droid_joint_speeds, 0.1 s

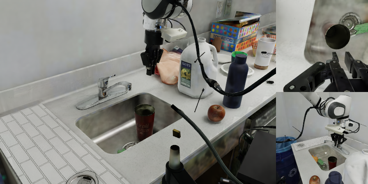R joints -2 16 -8 -111 11 126 -16, 602 -71 148, 1 12 -99, -1 99 12, 19. Camera 116 714 550, 50 -72 -47, -82 -57 0

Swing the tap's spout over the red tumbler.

[0.42, -0.08, 0.06, 0.01, -0.25, 0.16, 0.93, 0.78]
